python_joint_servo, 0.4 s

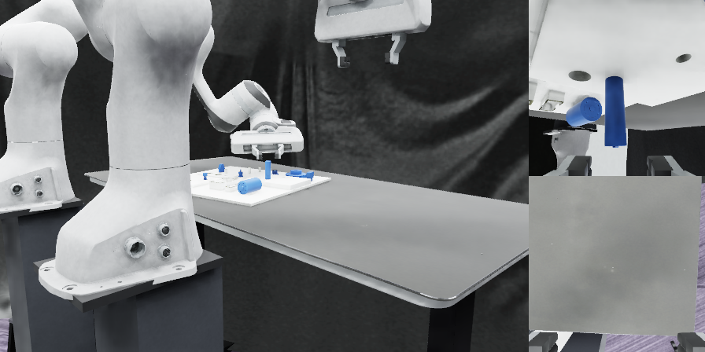R joints -9 -32 -12 -154 -8 123 29, 335 -386 300, 0 0 -100, 0 -100 0, 78. L joints 14 50 -27 -99 -34 102 7, 504 17 86, -60 -69 -40, 75 -66 3, 35. Camera -312 -802 235, 69 70 -18, 72 -70 0
right.servo_j([-0.163, -0.562, -0.213, -2.696, -0.138, 2.144, 0.510])
right.gripper.move(0.078)
left.servo_j([0.252, 0.867, -0.464, -1.727, -0.593, 1.773, 0.129])
left.gripper.move(0.035)

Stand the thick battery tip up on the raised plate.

left.servo_j([0.164, 0.643, -0.459, -1.938, -0.475, 2.010, 0.138])
left.gripper.move(0.044)
